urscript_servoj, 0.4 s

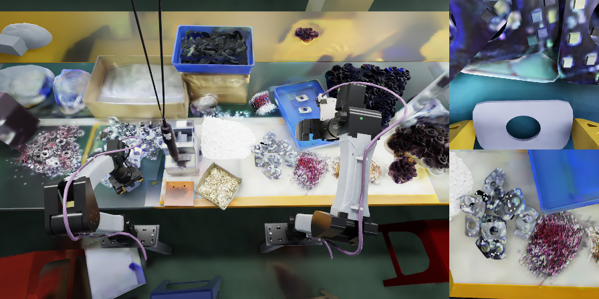R joints -12 78 97 -84 -7 -12, 275 -348 299, 44 3 -90, 3 -100 -2, 93. L joints 7 83 39 -46 0 -30, 204 335 12, 0 0 -100, 61 -80 0, 60. Camera -123 -38 952, 46 -1 -89, -1 -100 1
servoj([-0.2036, 1.3580, 1.6980, -1.4669, -0.1177, -0.2071]) # right
rq_move(0) # right
servoj([0.1172, 1.4547, 0.6816, -0.8002, 0.0006, -0.5304]) # left
rq_move(91) # left

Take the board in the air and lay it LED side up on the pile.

servoj([-0.2065, 1.3245, 1.6043, -1.5201, -0.3637, -0.1813]) # right
servoj([0.0939, 1.3079, 0.7659, -0.9883, 0.0311, -0.4971]) # left
rq_move(122) # left
